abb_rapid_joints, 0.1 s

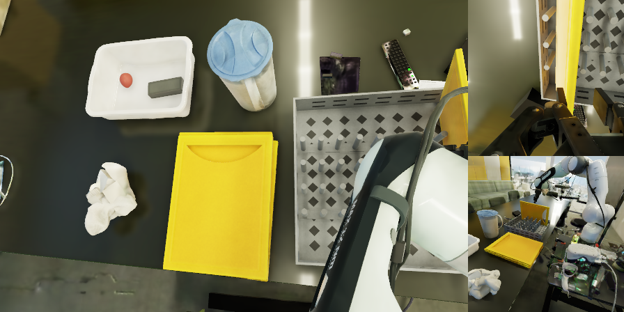R joints -40 30 3 -94 -5 145 -36, 610 -467 335, 26 -23 -94, 0 97 -24, 36. Camera 453 -195 906, 25 24 -94, 6 -97 -24
MoveAbsJ [-40.0,29.9,3.3,-94.4,-5.2,144.9,-35.9], vmax, fine, tool0;
g_MoveTo 35.7;

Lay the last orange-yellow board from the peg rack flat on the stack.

MoveAbsJ [-40.6,32.5,4.2,-90.6,-4.5,142.5,-38.4], vmax, fine, tool0;
g_MoveTo 35.1;
